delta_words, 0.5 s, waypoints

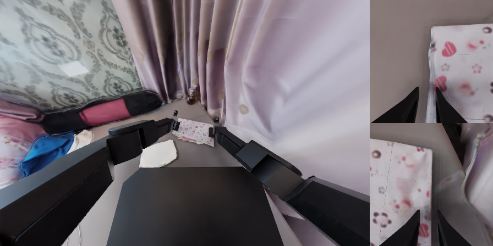R 207 708 347, 3 93 36, 100 0 -8, 22. L -93 706 415, 6 91 41, 96 6 -28, 23. Base. Camera 757, -1 85 53, 100 1 0

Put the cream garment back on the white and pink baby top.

R left 10 up 28 near 3 tipnear 2 cw 2 tipleft 1 open 2 L left 17 up 21 near 13 tipnear 2 ccw 3 tipleft 1 open 1 B500500500
